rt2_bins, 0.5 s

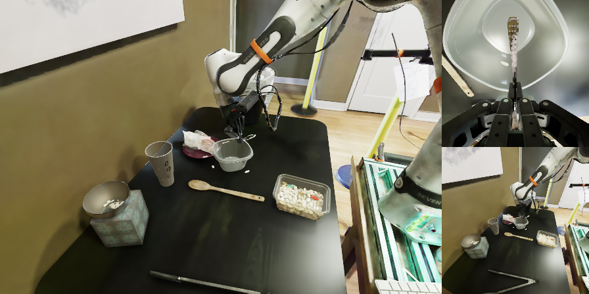R 557 -132 139, -29 1 -96, -13 -99 3, 6. Camera 341 560 637, 32 -74 -59, -93 -38 -3

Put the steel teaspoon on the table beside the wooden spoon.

0 129 128 127 128 129 128 254
